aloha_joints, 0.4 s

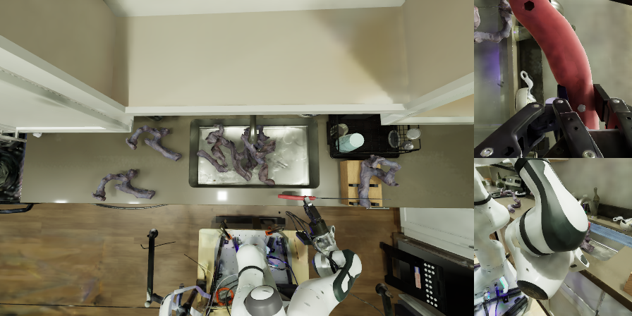R joints -59 -12 -17 -158 80 85 -54, 336 -214 157, 90 44 3, -1 -4 100, 31. Camera 420 54 1150, 9 6 -99, 5 -100 -6
[-1.026, -0.205, -0.297, -2.760, 1.388, 1.481, -0.949, 0.35]

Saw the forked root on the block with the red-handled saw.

[-1.015, -0.093, -0.299, -2.661, 1.396, 1.474, -0.974, 0.00]
